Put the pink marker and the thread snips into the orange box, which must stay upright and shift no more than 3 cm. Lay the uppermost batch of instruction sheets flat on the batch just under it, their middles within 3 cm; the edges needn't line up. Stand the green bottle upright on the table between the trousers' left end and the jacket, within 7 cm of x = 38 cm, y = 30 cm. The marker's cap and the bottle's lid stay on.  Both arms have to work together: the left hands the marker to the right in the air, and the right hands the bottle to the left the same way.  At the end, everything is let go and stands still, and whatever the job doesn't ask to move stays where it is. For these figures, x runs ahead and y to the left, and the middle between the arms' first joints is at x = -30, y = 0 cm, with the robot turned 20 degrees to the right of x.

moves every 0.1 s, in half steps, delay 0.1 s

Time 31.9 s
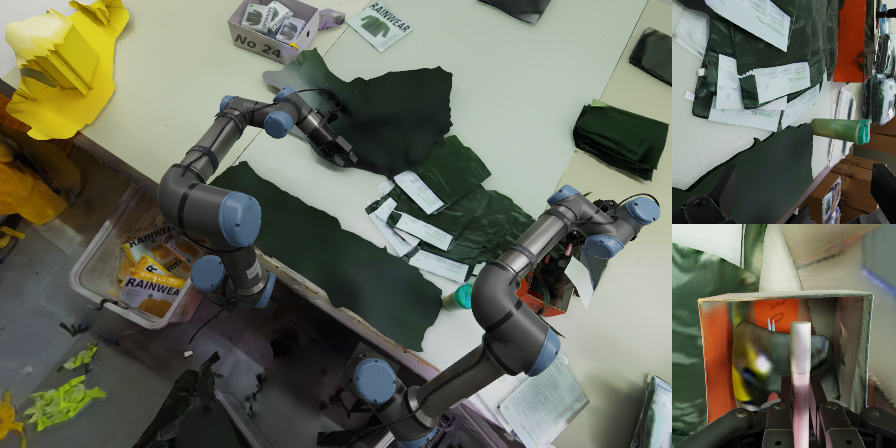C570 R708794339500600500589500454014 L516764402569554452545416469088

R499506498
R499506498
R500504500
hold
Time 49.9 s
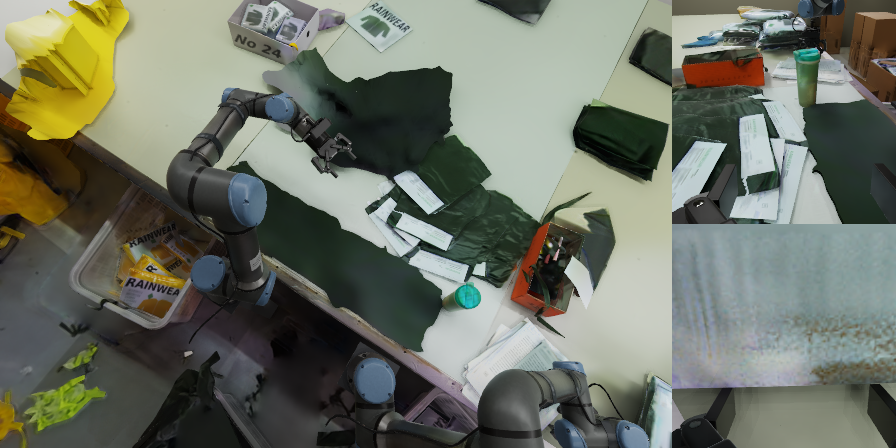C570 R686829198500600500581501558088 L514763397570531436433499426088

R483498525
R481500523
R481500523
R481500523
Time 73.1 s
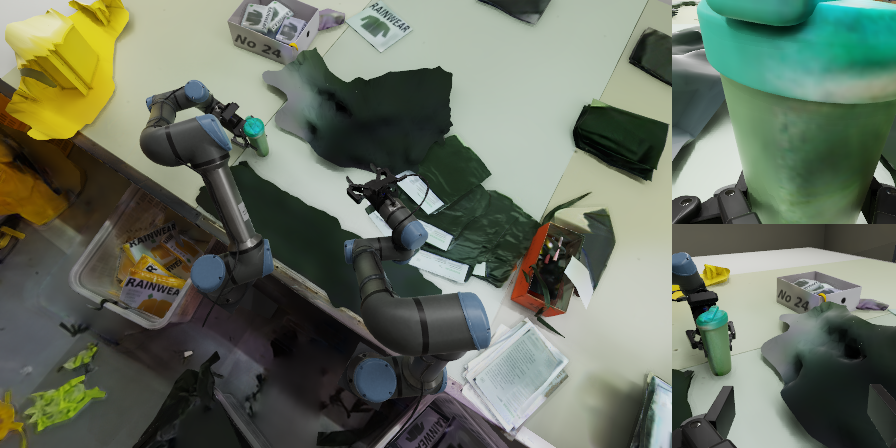C570 R520753393452526584587500550088 L428808453580531449447499415064

L500506500
L500506500
hold
hold
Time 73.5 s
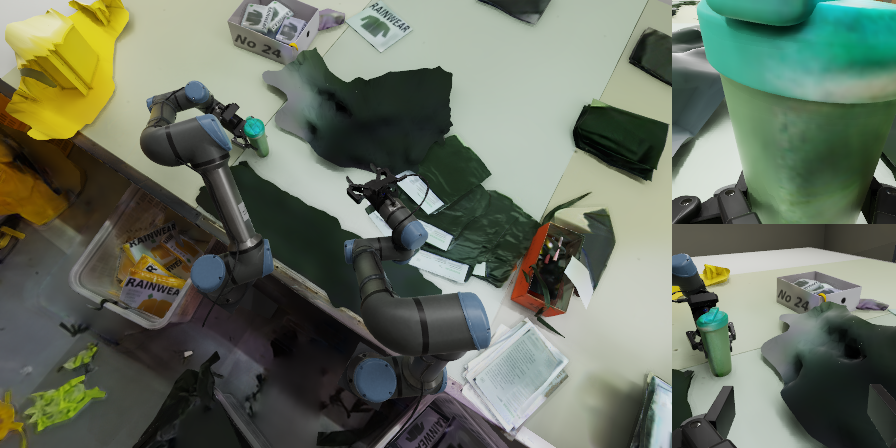C570 R520753393452526584587500550088 L428809453580531449447499415064

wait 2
R503494493 L500502500500500500524
R507486489 L500502500500500500524
R508480483 L500502500500500500524
R508480483 L499500498500500500518
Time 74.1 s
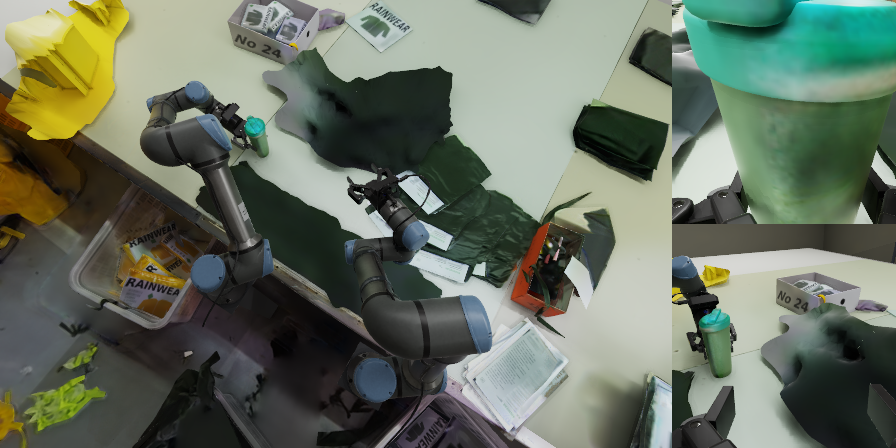C570 R521751392452526584587500550088 L428809453580531449447499415076

R508482483 L499500498500500500506
R508482483
R508482483 L492488505
R508482483 L485480509
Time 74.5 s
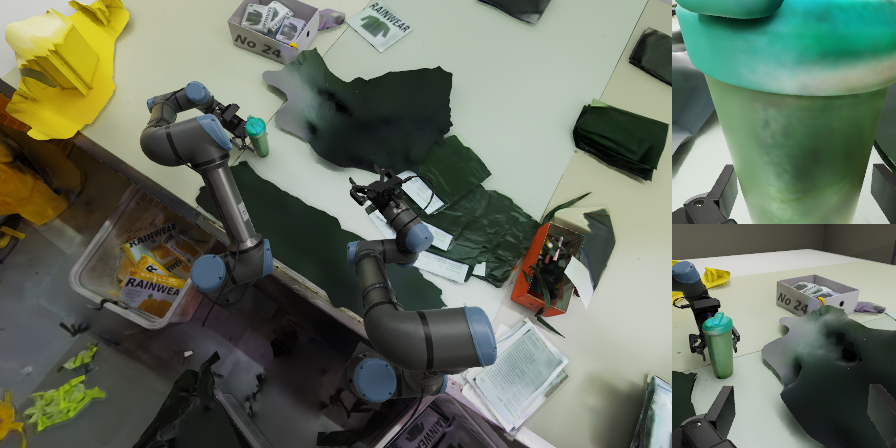C570 R522747390452526584587500550088 L428809453580531449447499415088

R505490490 L486482508
R505490490 L486484508
R506488487 L485480509
R506488487 L486482508
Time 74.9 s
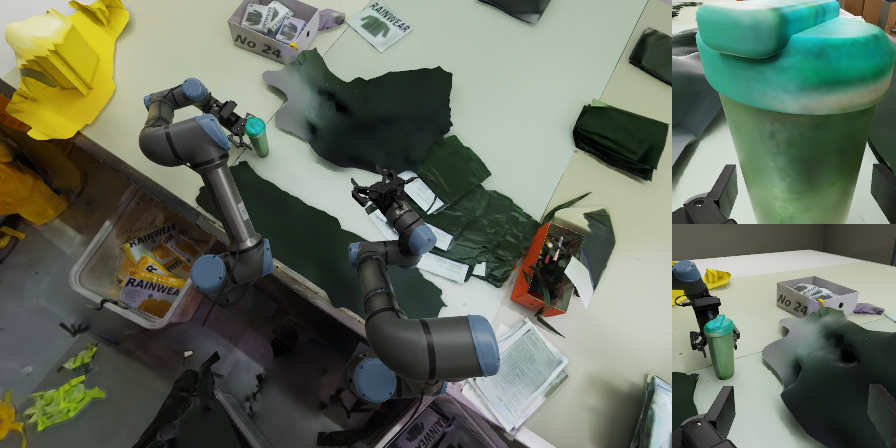C570 R523744387452526584587500550088 L426806454580531449447499415088

R504490488 L485484507
R506488487 L484482508
R505490490 L486486508
R505488490 L486486508
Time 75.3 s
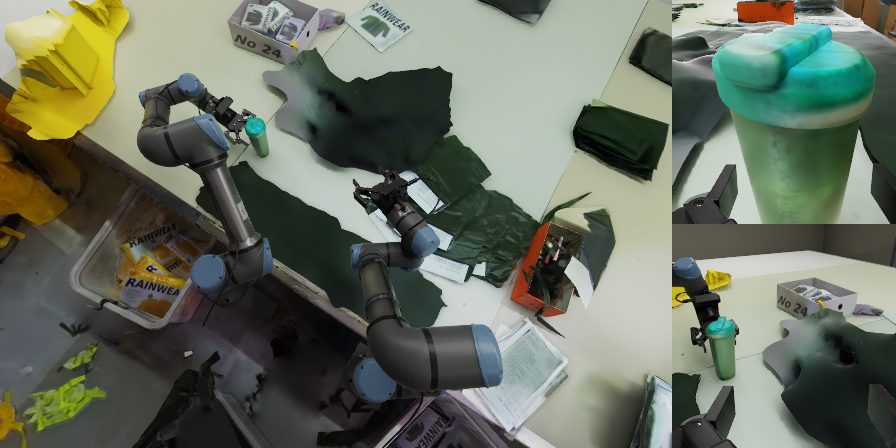C570 R524742385452526584587500550088 L424803456580531449447499415088

R507488489 L485482509
R505488490 L485484507
R505490490 L487484506
R506488487 L485482509
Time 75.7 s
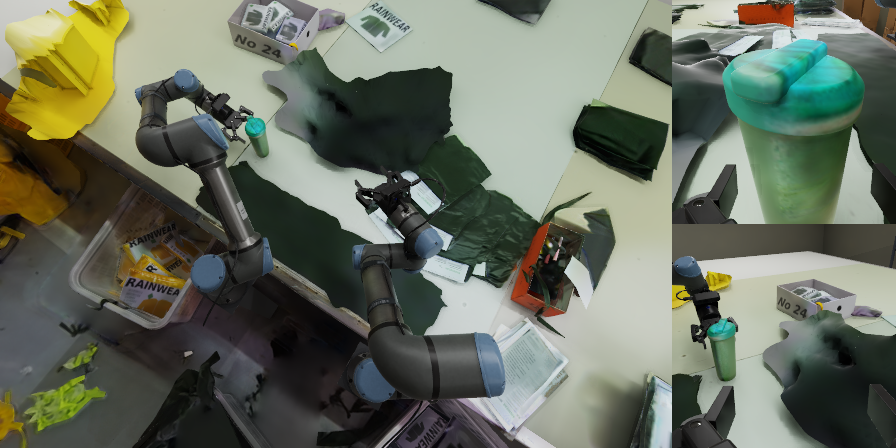C570 R526739383452526584587500550088 L421800457580531449447499415088

R506490487 L486484508
R504490488 L486486508
R504488488 L484482508
R505488490 L485484507
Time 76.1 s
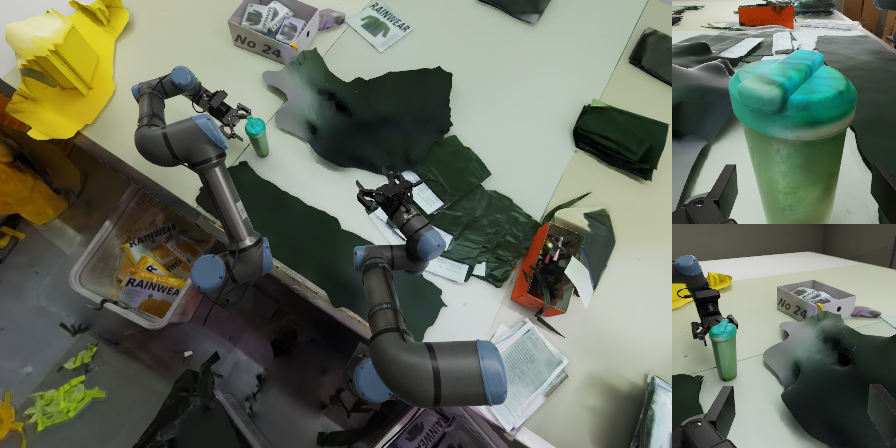C570 R527737381452526584587500550088 L419797459580531449447499415088

R507490489 L485484507
R506488487 L485482509
R504488488 L486484508
R505488490 L486486508
